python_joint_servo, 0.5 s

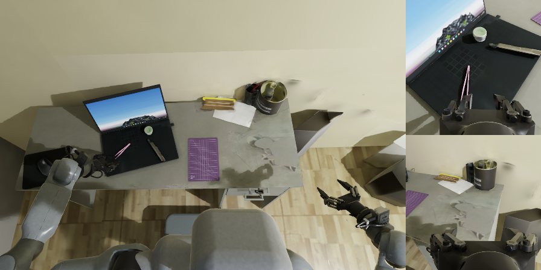R joints 41 -56 -65 123 55 -34 -52, 288 -462 233, 75 29 -60, 35 -94 -2, 89. L joints 107 -8 -63 -100 -47 33 38, 438 428 79, 47 -35 -81, -61 -80 -1, 42. Camera 47 17 1242, 41 1 -91, 1 -100 -1
right.servo_j([0.719, -0.972, -1.131, 2.148, 0.965, -0.589, -0.902])
right.gripper.move(0.089)
left.servo_j([1.862, -0.143, -1.100, -1.737, -0.824, 0.568, 0.662])
left.gripper.move(0.042)

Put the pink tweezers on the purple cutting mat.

left.servo_j([1.888, 0.063, -1.021, -1.578, -0.936, 0.456, 0.703])
